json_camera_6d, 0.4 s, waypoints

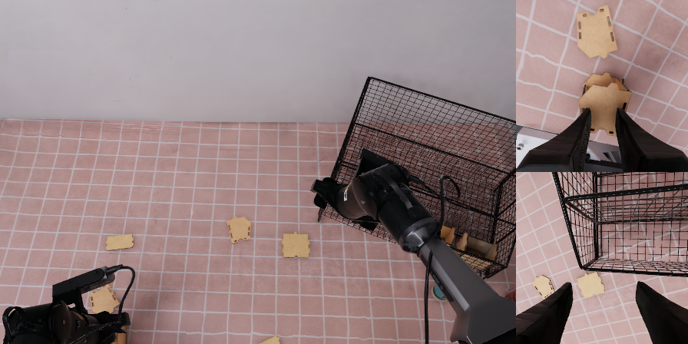R 154 67 862, -10 23 97, 91 43 0, 65. L -279 294 822, 7 41 91, 94 -34 7, 25. Camera 939, 1 -47 -88
{"right": {"position": [0.154, 0.067, 0.862], "rotation": [0.413, -0.876, 0.249, 0.905, 0.425, -0.005], "gripper": 0.065}, "left": {"position": [-0.279, 0.294, 0.822], "rotation": [-0.337, -0.849, 0.406, 0.939, -0.337, 0.075], "gripper": 0.025}}

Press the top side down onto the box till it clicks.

{"right": {"position": [0.154, 0.067, 0.862], "rotation": [0.408, -0.877, 0.254, 0.907, 0.421, -0.001], "gripper": 0.066}, "left": {"position": [-0.280, 0.322, 0.837], "rotation": [-0.328, -0.840, 0.431, 0.944, -0.278, 0.176], "gripper": 0.025}}
